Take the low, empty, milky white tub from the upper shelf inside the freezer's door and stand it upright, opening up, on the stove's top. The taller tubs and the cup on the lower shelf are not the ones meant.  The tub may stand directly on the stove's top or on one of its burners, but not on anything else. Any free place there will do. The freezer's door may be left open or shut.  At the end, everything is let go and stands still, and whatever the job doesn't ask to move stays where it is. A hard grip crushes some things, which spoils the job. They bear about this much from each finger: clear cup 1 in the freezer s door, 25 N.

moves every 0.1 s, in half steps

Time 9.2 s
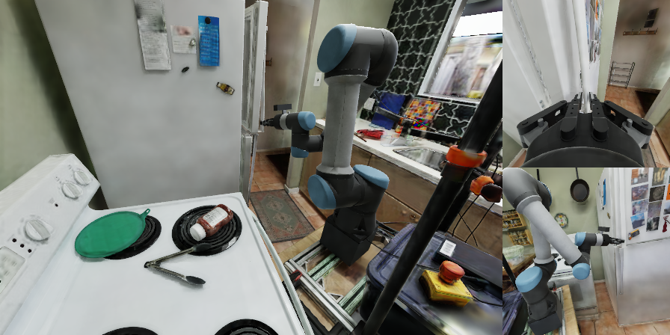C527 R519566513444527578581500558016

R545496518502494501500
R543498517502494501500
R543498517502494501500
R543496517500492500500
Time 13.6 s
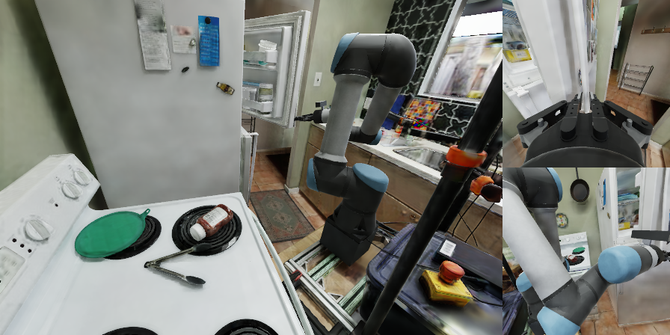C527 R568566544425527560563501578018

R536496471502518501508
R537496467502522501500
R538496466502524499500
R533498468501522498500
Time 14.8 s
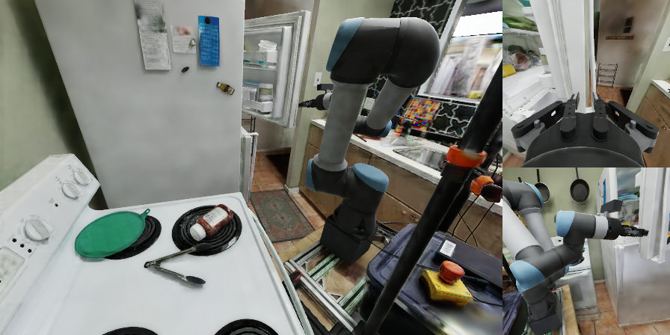C527 R569541525453528584587500549032

R447386440498528499505
R437382445498528499500
R426372448496530499500
R413360448494530498500
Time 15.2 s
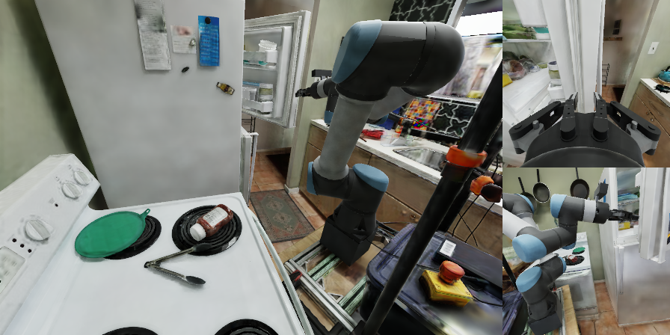C527 R561528519463529588592500538034

R407354448494530498500
R427386459496524499500
R427384459496522499500
R425380458494524498500
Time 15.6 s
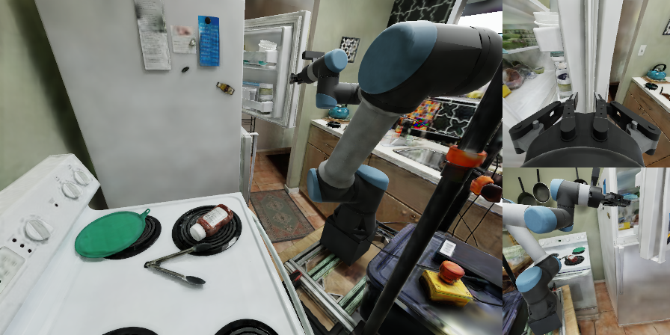C527 R551513514474532591596500528034

R421366457492522498500
R417354456489522496500
R422344459485518495500
R428338463481512494500
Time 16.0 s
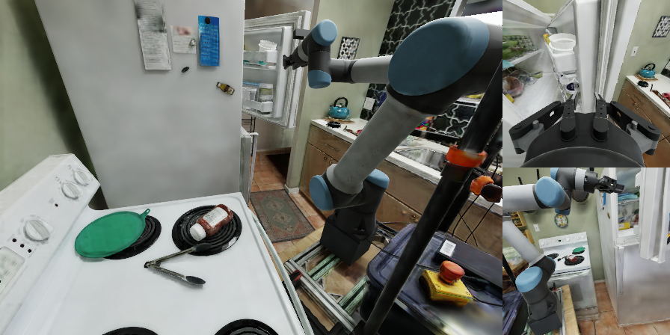C527 R542496510482537591598500519034

R446374471485508495500
R454370473480504496500
R459366477476500495500
R470394482480498496500
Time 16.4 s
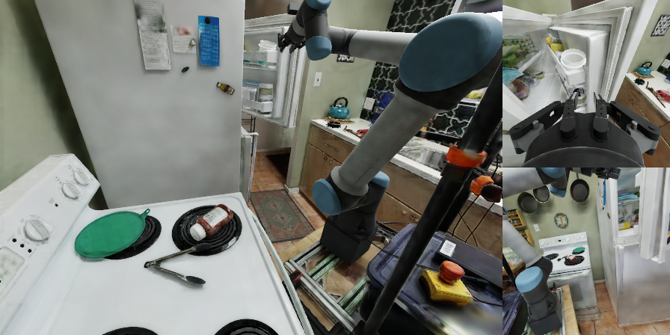C527 R536480507485545588599499517034

R479422487486498498500
R488454490492498500500
R494476494
R497488497
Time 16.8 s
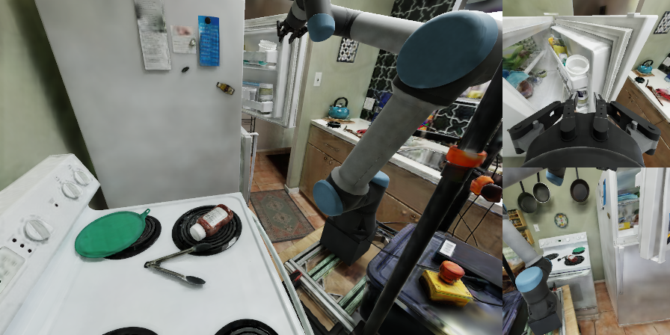C527 R534473506485549586598499518034

R499494498
hold
hold
hold
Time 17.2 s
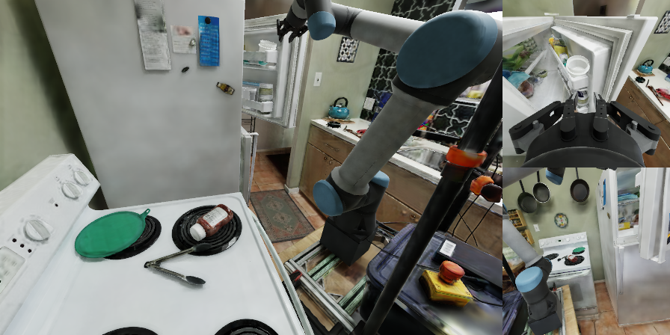C527 R533472505484549586598500518034

hold
R490494514
R466480550499500504500
R430464600498500508500
R396454648496500511500
R371456680493500515500
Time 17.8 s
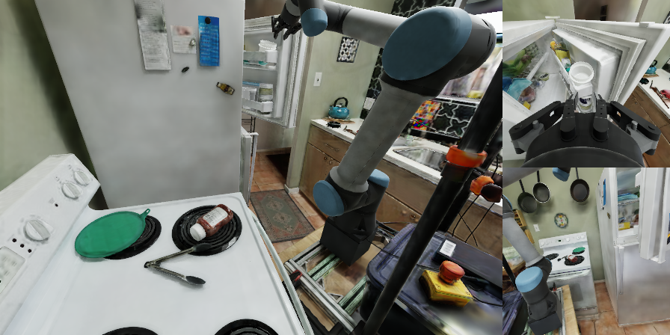C527 R527469515483549585598503518034

R366466685493498515500
R385480657494498513500
R418492611495498509500
R448498568
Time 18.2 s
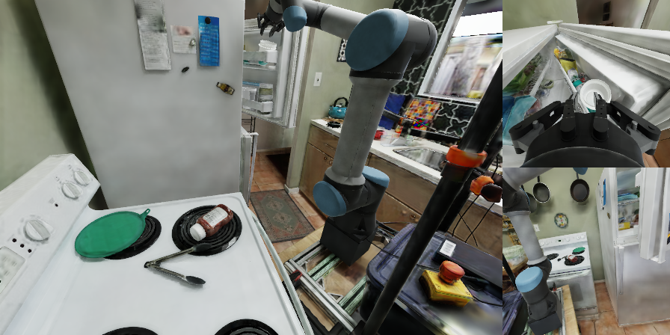C527 R513465534480550584598509519034

R472502535
R486502517
R493502508
R496502505
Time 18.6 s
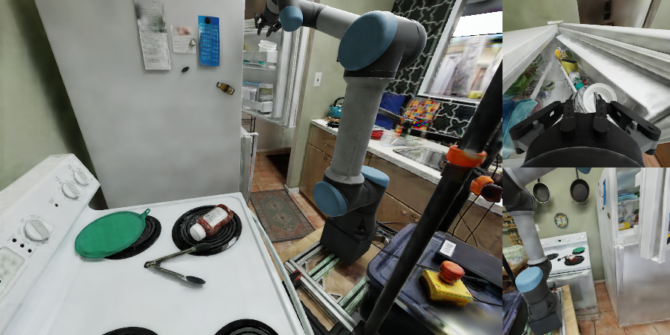C527 R510465537479550584598510519034

R498502501
hold
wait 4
R500510508
R497518516
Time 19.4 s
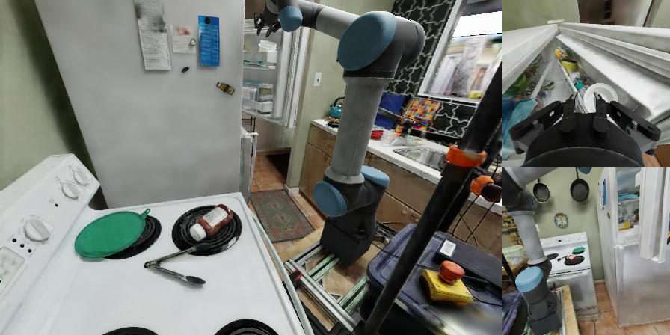C527 R510465538479551584598510519034

R495526524
R494528525
R495532530501502498500
R494534532
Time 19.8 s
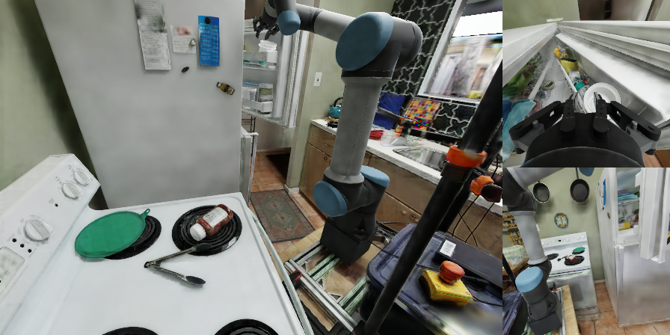C527 R509468540479550584598510519034

R496530528
R497528524
R497524522
R499520518
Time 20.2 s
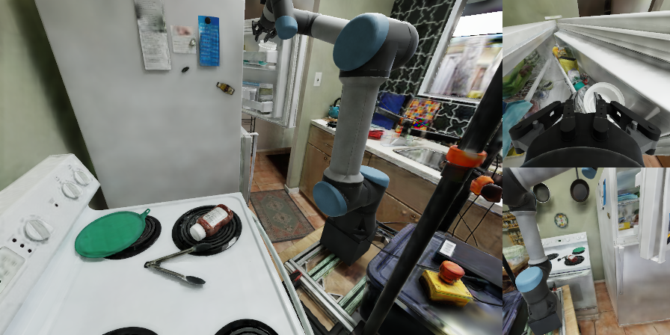C527 R508471543480550584598509518034

R501518517
R502514515
R502512513
R503510509500500500466
